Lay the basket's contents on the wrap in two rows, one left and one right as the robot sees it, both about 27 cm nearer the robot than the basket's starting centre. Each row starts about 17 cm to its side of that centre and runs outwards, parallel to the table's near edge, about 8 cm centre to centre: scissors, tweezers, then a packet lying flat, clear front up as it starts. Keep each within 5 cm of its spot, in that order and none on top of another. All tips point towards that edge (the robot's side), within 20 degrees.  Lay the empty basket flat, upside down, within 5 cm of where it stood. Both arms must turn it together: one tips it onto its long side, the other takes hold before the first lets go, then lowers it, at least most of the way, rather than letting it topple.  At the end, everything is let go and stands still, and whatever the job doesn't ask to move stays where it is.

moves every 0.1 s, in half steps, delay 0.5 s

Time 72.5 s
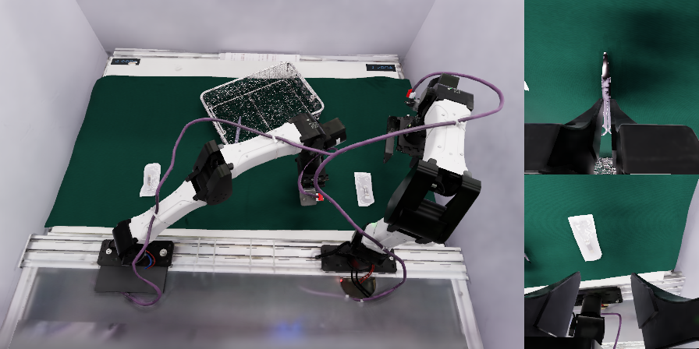C563 R601684354503598519598501481064 L549714356522596482402522497009

L493500467488506503492
L493500474489504502492
L494500483492502503492
L496498493
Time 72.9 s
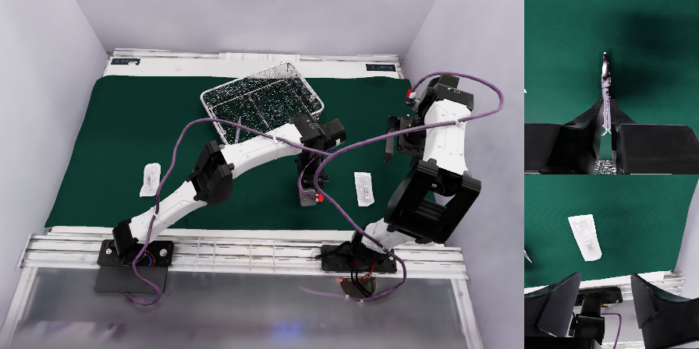C563 R601684354503598519598501481064 L549715356522596482402521497009

L496494498
L497494499
L501494502
L502494503
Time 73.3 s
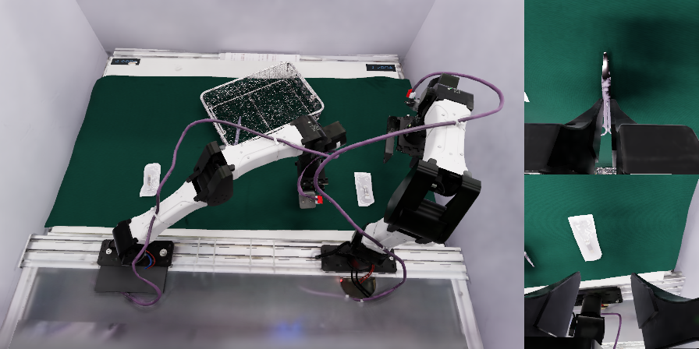C563 R601684354503598519598501481064 L548716352520595477402520498009

L502494503
L503494505
L504498507
L503502508
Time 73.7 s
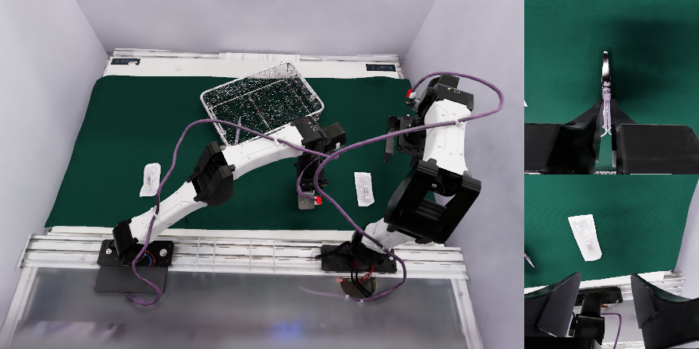C563 R601684354503598519598501481064 L548716351519595475402519499009

L503504508
L503504508
L502504506502500499514
L502504506502500499506
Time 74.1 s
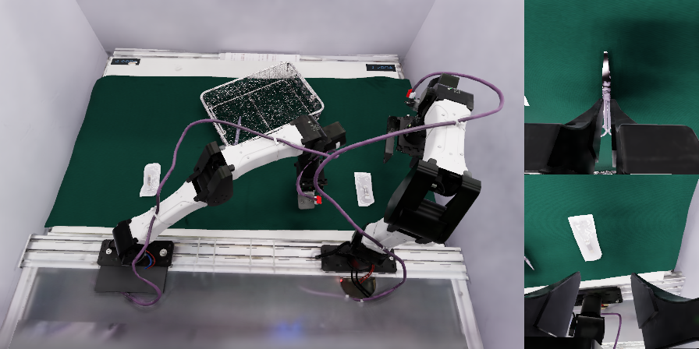C563 R601684354503598519598501481064 L548715350519595474402519499009

L500504504503500501505
L500504504
L499504503
L498504504
L498504504
L498502504503500501513
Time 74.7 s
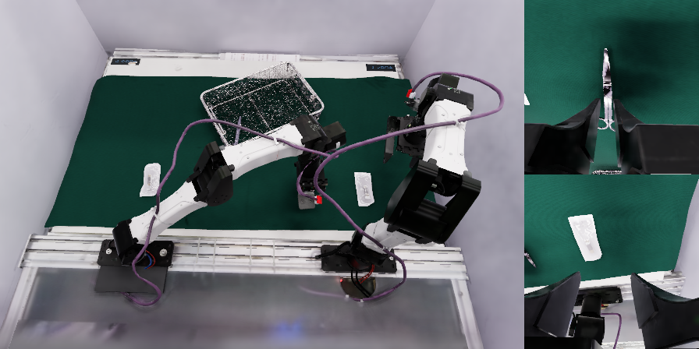C563 R601684354503598519598501481064 L548715350519595474402520498017

L498500504503500501513
L498474501502500496510
L498444501503500491500
L498414501507500486500
L501382502509500480500
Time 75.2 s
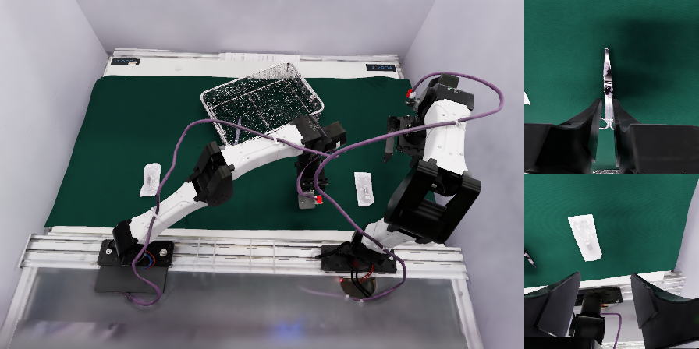C563 R601684354503598519598501481064 L548715351520595475402520498016

L505356504511498474500
L506378506511498476500
L491392515508492483500
L478406529506486487500
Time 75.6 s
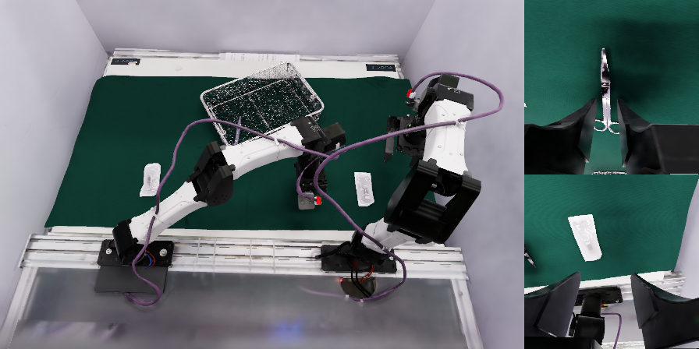C563 R601684354503598519598501481064 L547716351519595475402519499028

L467408541504482488500
L467414541505482490500
L451414549503476491500
L441426552501472494500
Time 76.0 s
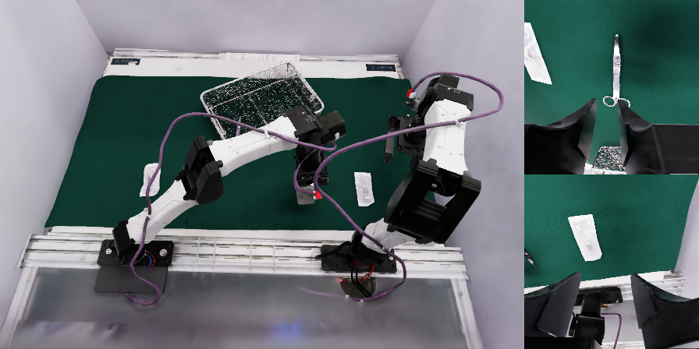C563 R601684354503598519598501481064 L548701351527594479404528499028

L428440558499468498500
L443450551499472498500
L437458550498470501500
L434460545498470501500
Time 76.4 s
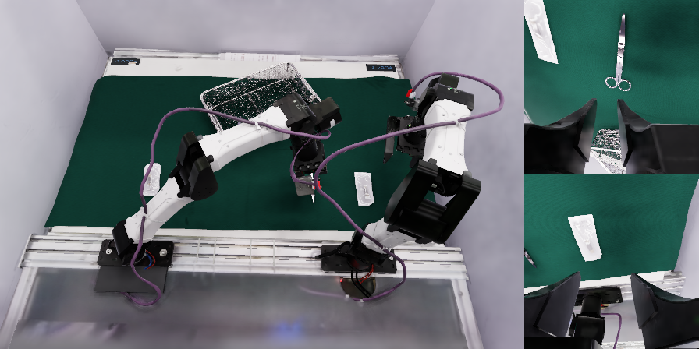C563 R601684354503598519598501481064 L546694356532593483405532493028

L422458548497466502500
L437456539497472499500
R491496520 L436452544499470498500
R485492539502498499500 L431458540497470499500
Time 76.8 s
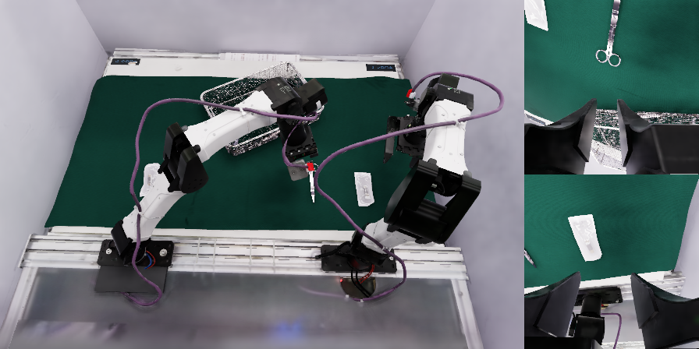C563 R601684354503598519598501481064 L538689365535593487407532480028

R479490556503500498500 L419460541497466502500
R467486571505500497494 L408458543497462502500
R460486578508502497494 L405456545498460501500
R457484585509502496495 L406458539498460501500
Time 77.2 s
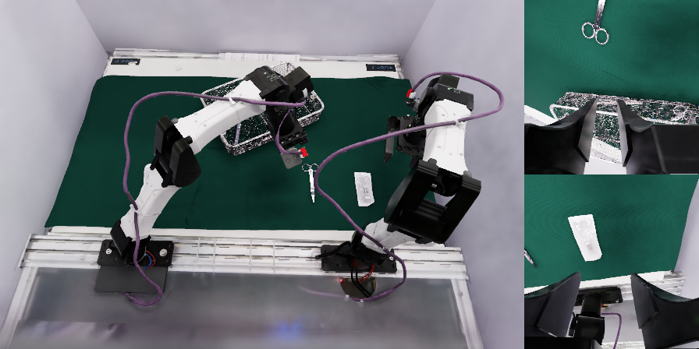C563 R601684354503598519598501481064 L529688373534593490411529466028

R469488563508504497500 L435460525499472498500
R466490565508506497495 L439464523501472497500
R460490567509506499500 L436466522499470498500
R449488579511504498500 L421466525499466498500
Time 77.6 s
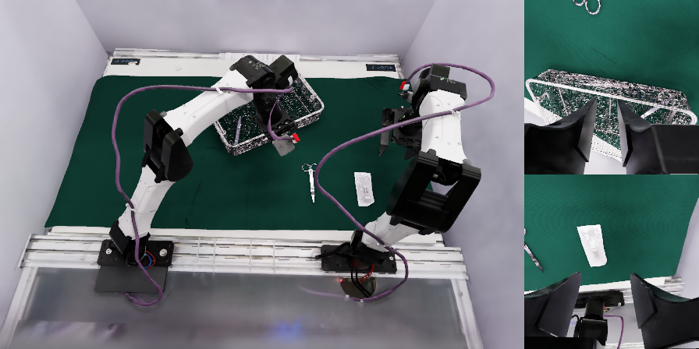C563 R598683362502598519599501484061 L519686380533594493416526452028

R456492564509504499500 L434462526502472496500
R454492561511504498500 L431462523501470497500
R450492563511506498500 L434462519502470496500
R438490574512504500500 L425466520501466497500
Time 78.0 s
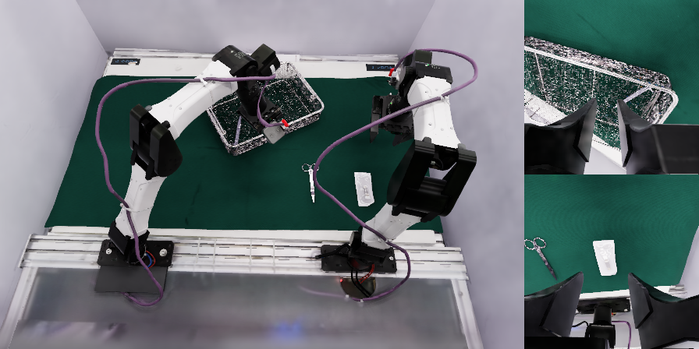C563 R592682371503598522599501485056 L508685385532595496425523439028

R448492563512504500500 L436468515502472499500
R446496556510504501493 L434464519503470498500
R442496554510506501493 L432466513502470499500
R430494565512504500495 L423470510502466499500
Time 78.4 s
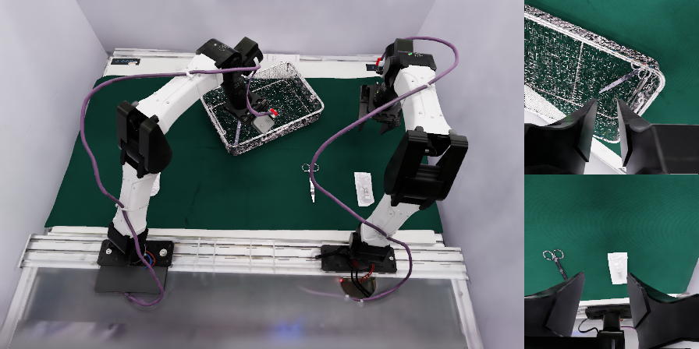C563 R585681380502597524599501486054 L498684390531595498434521428028

R441496552510504501500 L434468509502472499500
R438498547510504501500 L433468507503470498500
R437498546510506501500 L435468506502470496500
R426496555513504501500 L423472502501466497500
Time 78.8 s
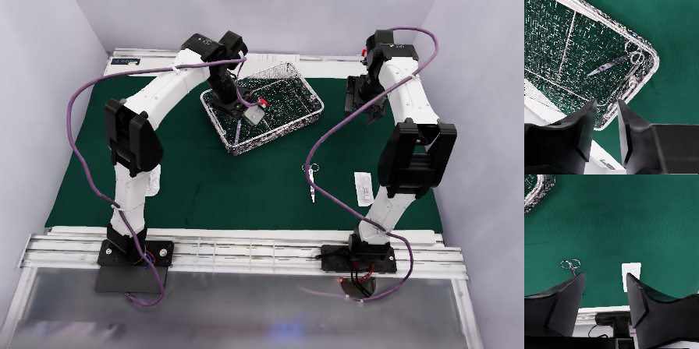C563 R576681388501596527599502487050 L488683393530595501445518418028

R432498546511502502500 L436470504503472498500
R431500540511504502493 L437472503503472498500
R431500540511506502493 L440474499502470499500
R418498546514506503495 L428476496502466499500
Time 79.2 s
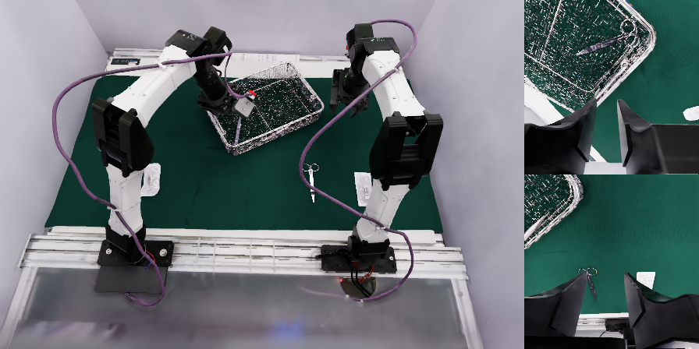C563 R566681394500596529599503488048 L478682394529596503457516411028

R428498540511504502500 L437476498502472499500
R425502535512504504500 L435474495503470498500
R426500533512504504500 L438474493503470498500
R416500536512504504500 L429478486502466499500
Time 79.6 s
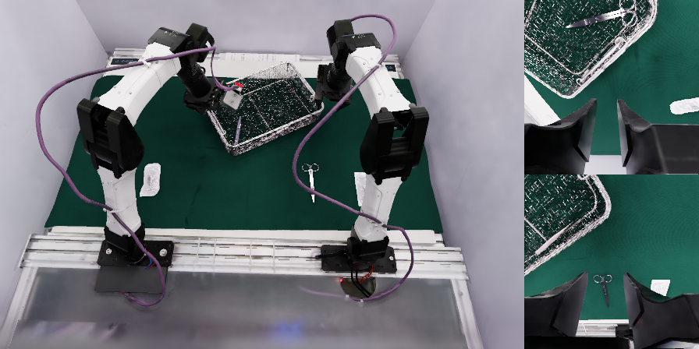C563 R556682400499595531599505489044 L468681395528596505470514405028

R428498532512504504500 L442476492502472499500
R422502527510504505493 L441478490503470498500
R423504521510504505493 L441480486502470499500
R412500526513506506495 L432482480502466499500
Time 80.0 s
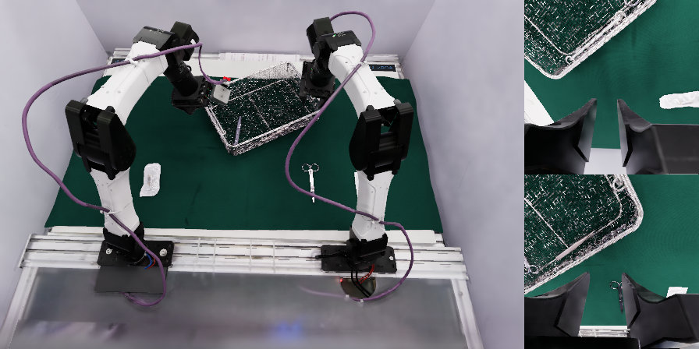C563 R545683403497594534599507490041 L459680395526596507484512402028

R425502520510504505500 L443478485503472501500
R420502516510504505500 L444478484504472500500
R419504514512504507500 L446482480502470499500
R410502515512504507500 L438486474500466500500
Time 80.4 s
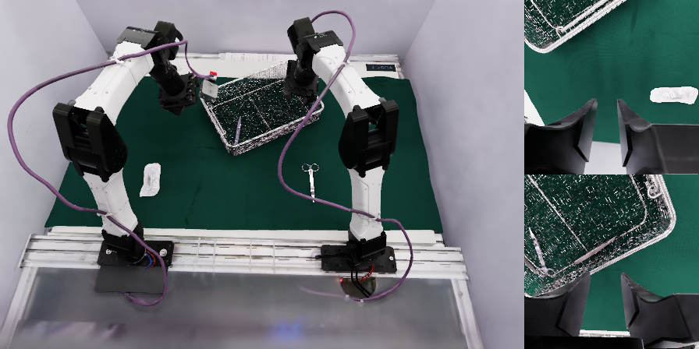C563 R534684406495593536599509491037 L450680394524597509499510400028

R422502512512504507500 L446484480502472499500
R418504510510504508494 L448484479503470501500
R420506505510504508494 L449484476502470499500
R411504506511504510495 L442486469502466499500
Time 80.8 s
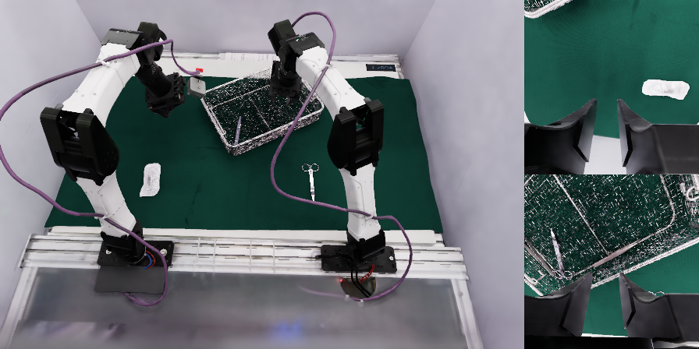C563 R522685407492592538599512492035 L441679392523597511513508401028

R424504504510504508500 L451486477503472501500
R422512501509504506500 L451486472503470501500
R422518501509504506500 L452488469503468501500
R418524503509506506500 L446492464502464499500
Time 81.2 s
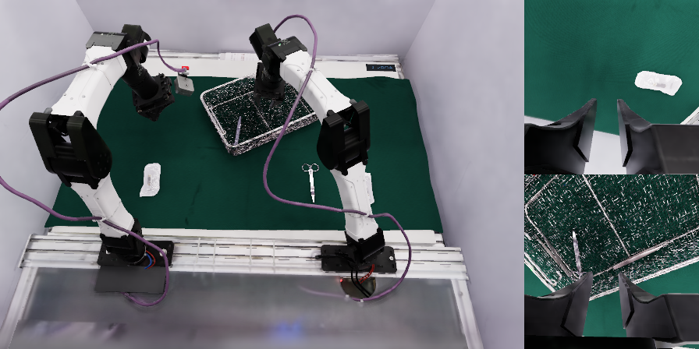C563 R510686407489591540599515493031 L433679389521597512527506404028

R429548501503504501500 L431490456500456500500
R444566503499504498500 L431490452500452500500
R469558508498506497500 L448492460503462501500
R488566510496506493500 L449494454501460502500
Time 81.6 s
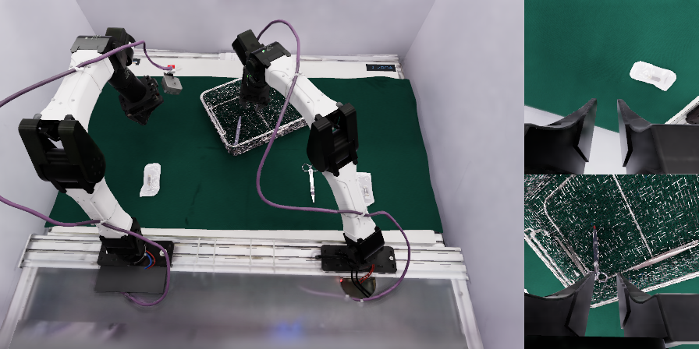C563 R499689405486590541598518494029 L425679385519597513541504409028

R492566513496506493500 L450496452501458502500
R492546513500504496500 L458496461503464501500
R495530510 L456496457501462502500
R495508508 L462496460503464501500
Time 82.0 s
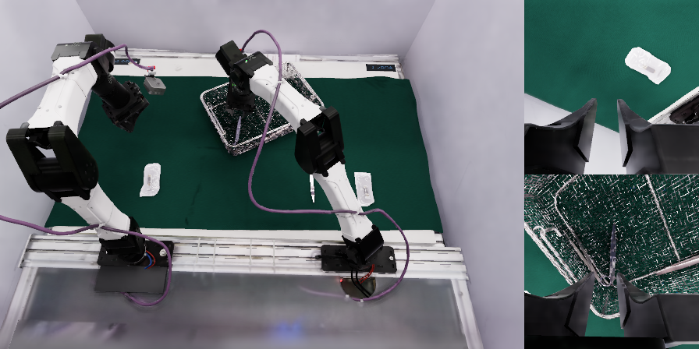C563 R489697403486591539598517495029 L415679379516598514559502419028

R495494510507504500500 L464498459500464500500
R495494510507504500500 L472496468503472501500
R495494510507504500500 L478496474503478501500
R494494509506502501500 L485498477503480501500
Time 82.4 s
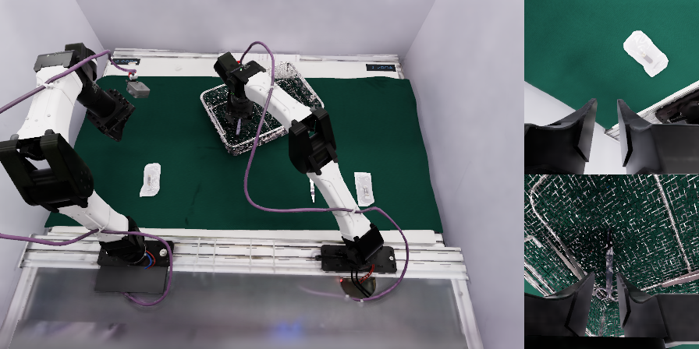C563 R489707404490593535599513493029 L408680372513598515573500432028

R494496506 L484498475503480501500
R495496503 L483498478503482501500
R496496500 L485496481504484502500
R497496499 L485496481504486502500
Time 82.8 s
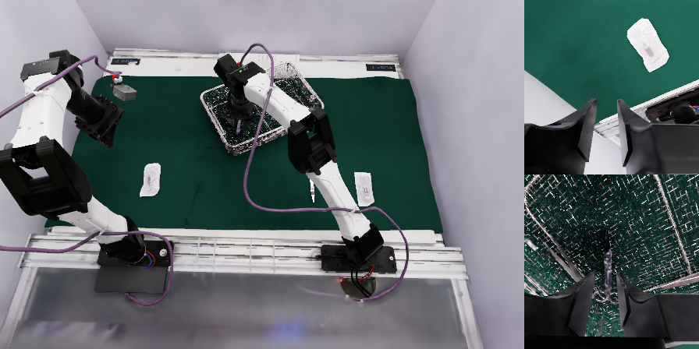C563 R489708404491593535599513492029 L403680367511598515583499444028

R496498498 L486498483502486503500
L486496483502486503500
L490496488504490502500
L492496491504492502500
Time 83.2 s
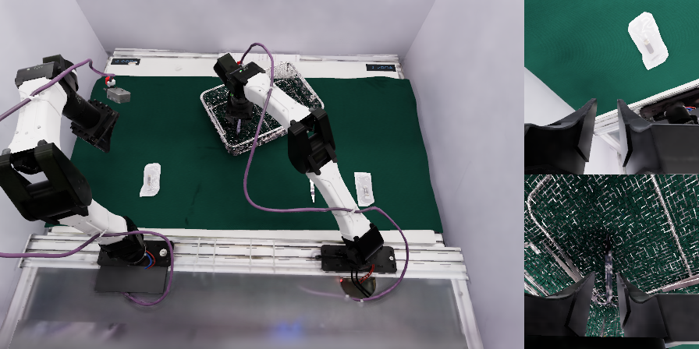C563 R489708405491593536599513491029 L401681363511598515587498451028

L494496494504496502500
L496496498
L496496498
L498496497
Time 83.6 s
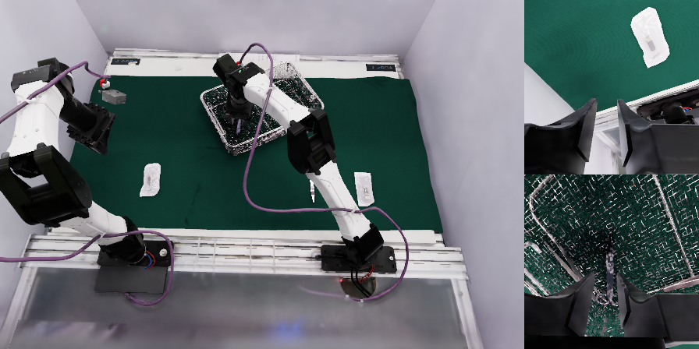C563 R488708405491593537599513492029 L400681361509598515590498456028

L498496497
L498496497
hold
hold
hold
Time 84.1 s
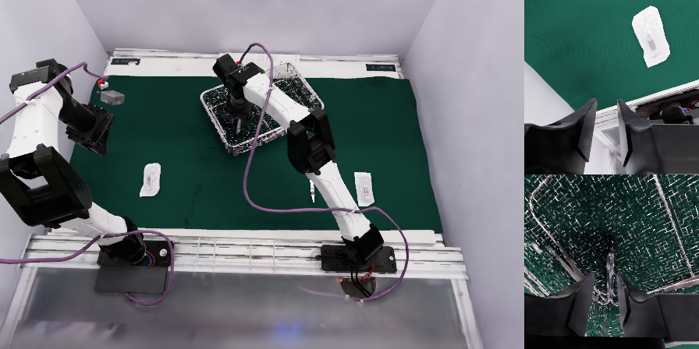C563 R488707405491593537599513492029 L399681361509598516591499458028

hold
R501510497499502498500
R501522494496502498500
R501522494
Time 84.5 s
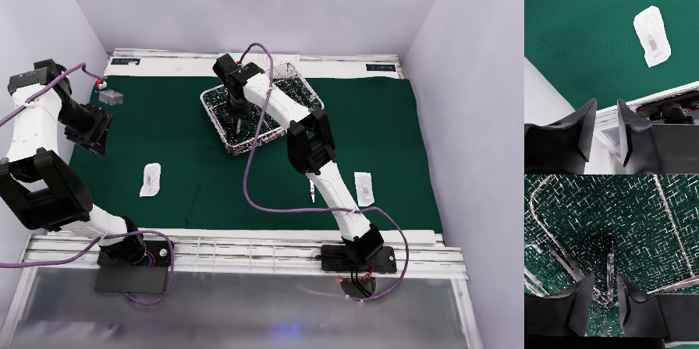C563 R488707405491592537599513492029 L399680360508598517591500458028

R503530493495502496500
R502536492494502494500
R503536493494502494500
R503542493494502494500
R501542494494502494500
R501538494494502494500
R501538497496500493500
R502540496496500493500
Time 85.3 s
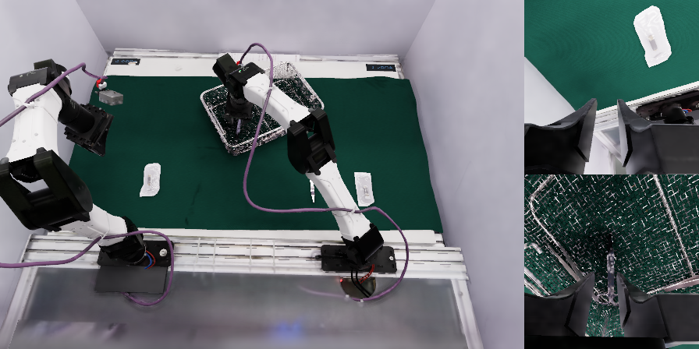C563 R488708405491593537599514491029 L399680360508598517591500458028

R504536495496500493500
R504528495497500495500
R504526495
R504526495
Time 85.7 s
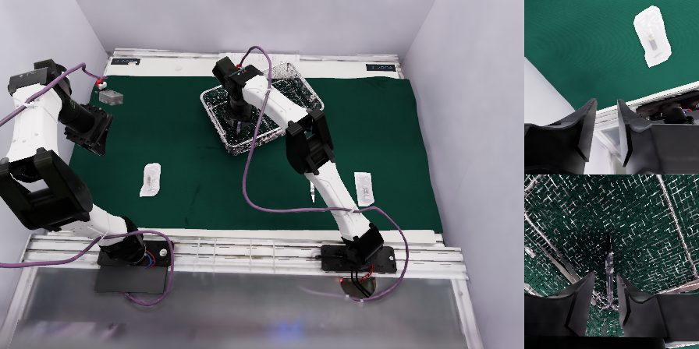C563 R488711405492593535599512490029 L399680360508598517591500458028

R504526495497500495500
R506526494497500495500
R506526494497500495500
R506522494497500495500
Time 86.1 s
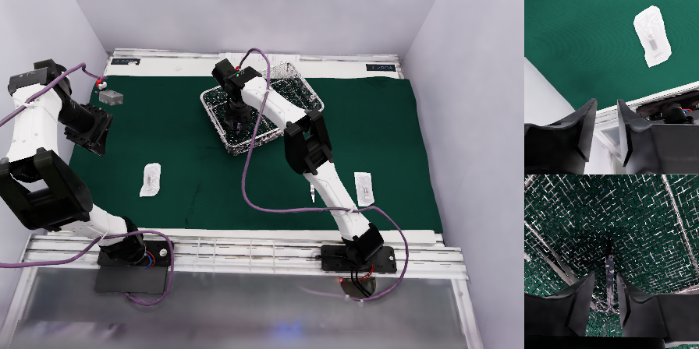C563 R488712405492593535599512491029 L399680360508598517591500458028

R507518496
R505512497
R505512497
R505512497
R505512497
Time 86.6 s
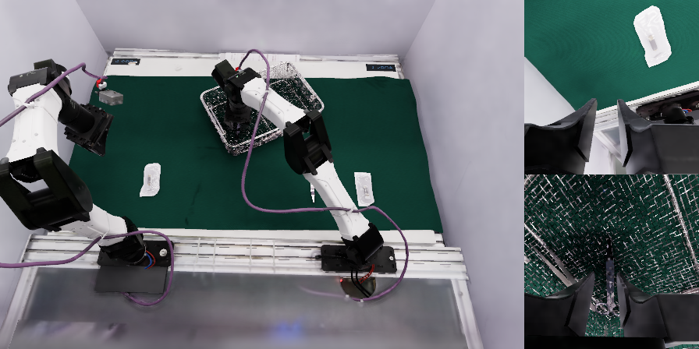C563 R488714405493593535599511491029 L399680360508598517591500458028

R505510497
R505512497
R505510497
R505510497
R505510497
R505510497
R505510497
R505510497
R505510497496500498472
R505510497496500498472
R502508496497500499482
R500508496496500500492
R500508496496500500492
R500508496496500500492
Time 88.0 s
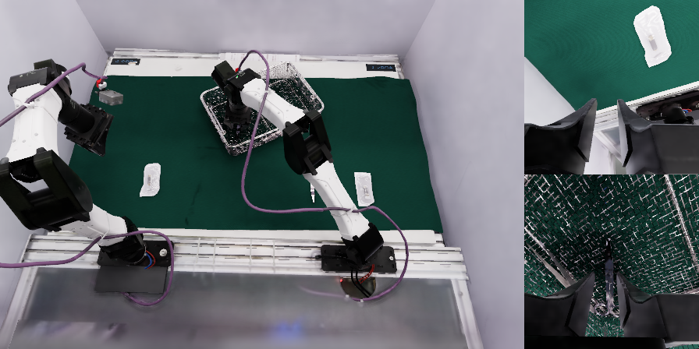C563 R488714405493593535599511491024 L399680360508598517591500458028

R500492496499500503492
R500476496
R500454496504500507492
R500432496507500510492
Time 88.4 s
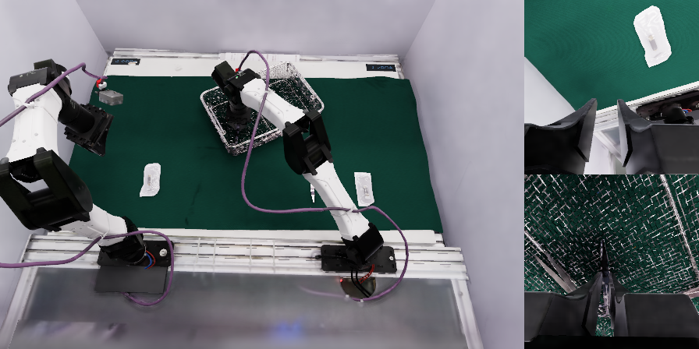C563 R488714405494593535599510490009 L399680360508598517591500458028

R500406496510500512492
R498380497514500515492
R496382500514500515492
R493382504515500516492
R491386508515500516492
R491394508515500516492
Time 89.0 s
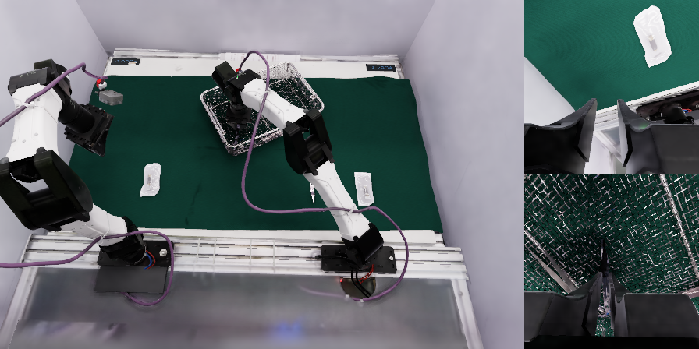C563 R489714404494593535599510490009 L399680360508598517591500458028

R490398507514500515492
R491398508514500515492
R489402509514500515492
R488414510514500515492
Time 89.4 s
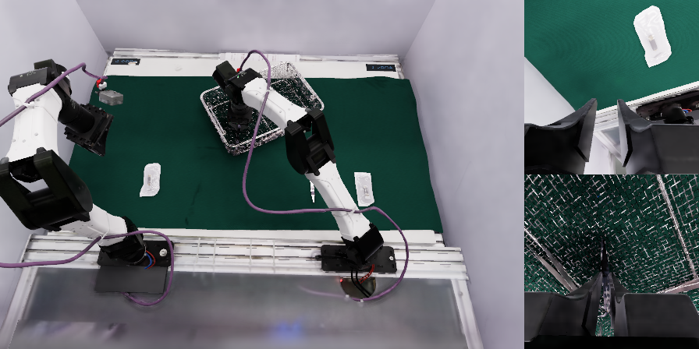C563 R490713403494594535599510490009 L399681360508598517591500458028

R488432510510500512492
R491460508508500509492
R494488506
R500512500
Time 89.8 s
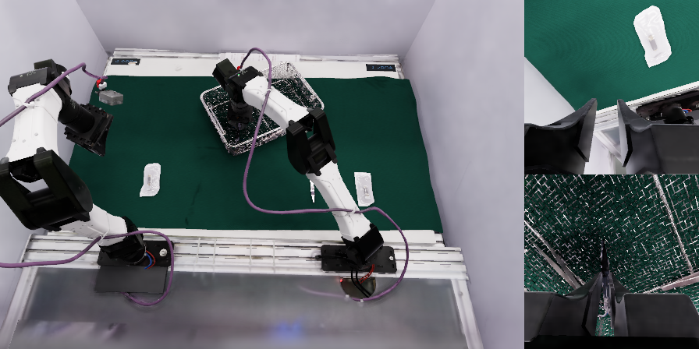C563 R490709403494593536599510490009 L399681360508598517591500458028

R500520500
R500520500
R500518500
R500516500
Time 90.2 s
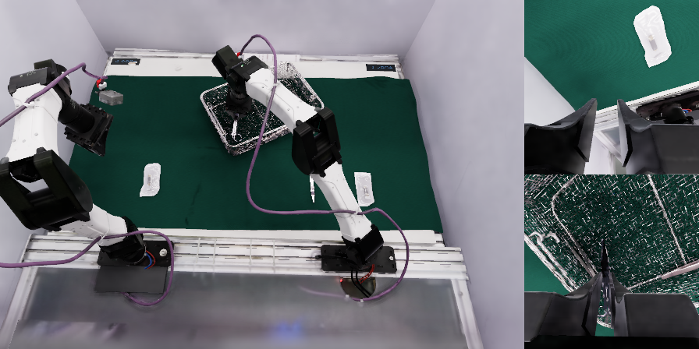C563 R488698404488590542598517492009 L399681360508598517591500458028

R500512500
R500510500
R498504501
hold
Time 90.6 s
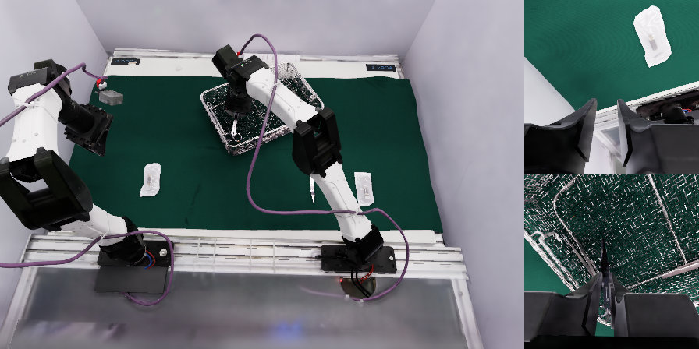C563 R488698404488590542598517491009 L399681360508598517591500458028

hold
hold
R500478500502500503492
R500454500506500506492
